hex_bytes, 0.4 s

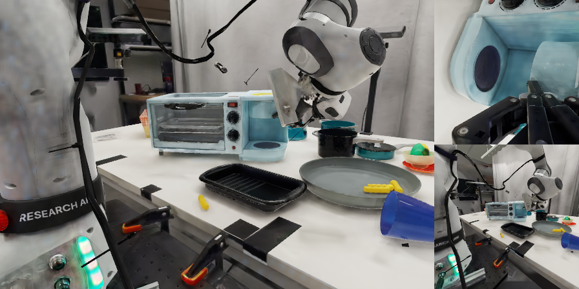R 169 136 793, -31 48 82, -17 -88 45, 0. Camera 286, -1 26 96, 100 4 0

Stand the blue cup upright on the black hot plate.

81B7B35C58CA790863D48
